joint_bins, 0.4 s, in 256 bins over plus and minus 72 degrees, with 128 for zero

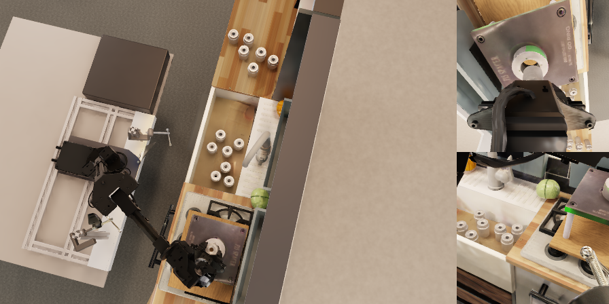R joints -32 29 -36 20 104 80, 362 -156 215, 9 32 -94, -95 31 2, 30. Camera 399 -114 1241, -5 20 -98, 97 24 0

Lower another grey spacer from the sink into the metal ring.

128 129 132 128 123 127 0
